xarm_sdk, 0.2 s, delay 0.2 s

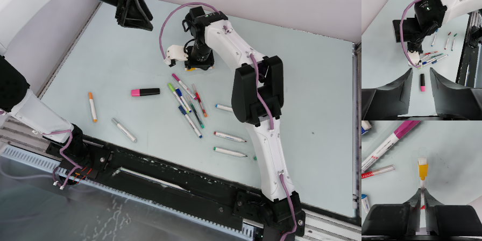R 434 5 40, 12 18 -98, 90 40 18, 8. L 347 153 292, 27 -86 -43, -92 -36 13, 38. Camera -80 -67 712, 38 12 -92, 30 -96 0
right.set_servo_cartesian([433.7, 5.1, 39.6, 169.4, -6.3, 115.1])
right.set_gripper_position(73)
left.set_servo_cartesian([347.1, 153.3, 291.6, 162.7, -63.2, -53.3])
left.set_gripper_position(367)

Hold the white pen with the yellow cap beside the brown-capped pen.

right.set_servo_cartesian([399.0, -72.1, 156.8, 174.1, -37.9, 97.5])
right.set_gripper_position(0)
left.set_servo_cartesian([353.8, 123.0, 291.2, 162.7, -63.2, -55.6])
left.set_gripper_position(379)
